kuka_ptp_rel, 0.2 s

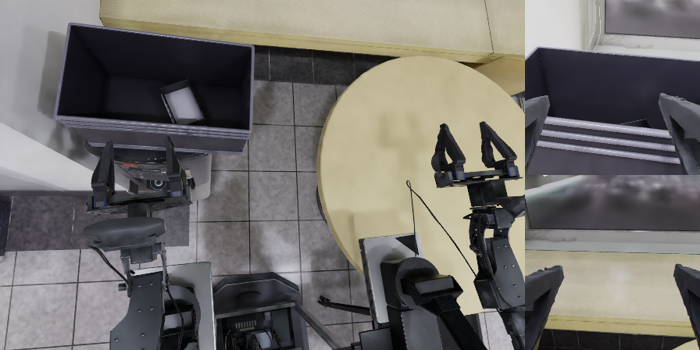R joints 2 -53 62 1 -12 -1, 312 -280 581, 100 2 3, 2 -100 0, 81. L joints 0 -52 64 1 -12 -2, 310 303 549, 100 4 -3, 4 -100 4, 81. Camera 164 201 1048, 17 -19 -97, -9 -98 17

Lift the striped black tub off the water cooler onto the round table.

R: PTP_REL {A1 5.29, A2 8.32, A3 -11.51, A4 -0.16, A5 10.26, A6 1.44}
R: GRIP(76.0)
L: PTP_REL {A1 3.02, A2 4.87, A3 -6.92, A4 -0.09, A5 7.40, A6 1.38}
L: GRIP(75.3)
